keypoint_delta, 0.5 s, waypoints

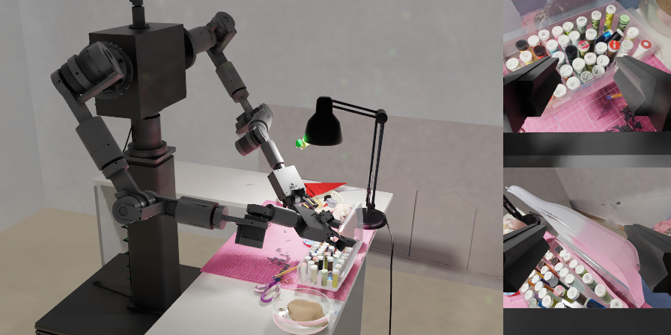R 268 751 1499, 73 45 51, 40 33 -86, 64. L 181 798 1644, 43 70 -57, -79 -1 -61, 50. Camera 922, 0 34 94, 100 0 0

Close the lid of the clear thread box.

R461503526498515495505499483 L424476584497503499504501504
